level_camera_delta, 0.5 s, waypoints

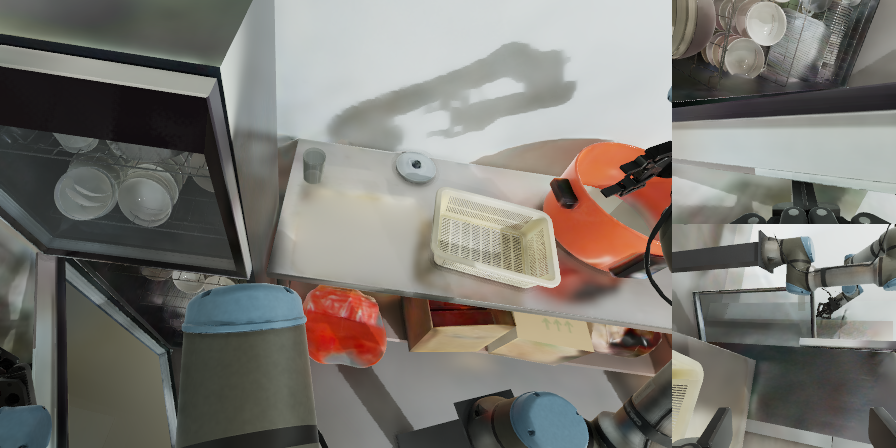R 670 514 509, -90 33 -29, -31 -94 -10, 88. L -522 762 146, -15 83 53, 22 55 -80, 1. Camera 939, 9 82 57, 99 -10 0

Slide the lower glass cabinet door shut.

R500500500 L531500515503504501499
